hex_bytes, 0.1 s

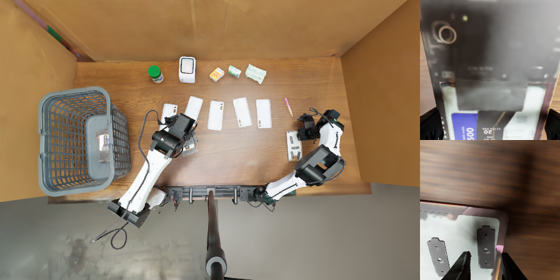R 493 988 169, -2 100 1, 99 2 12, 24. L -118 789 125, 2 97 23, 94 -10 33, 76. Camera 1019, 0 99 15, 100 0 0

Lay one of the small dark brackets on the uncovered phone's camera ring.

800800800800800800BFD7B58418398047D8806454
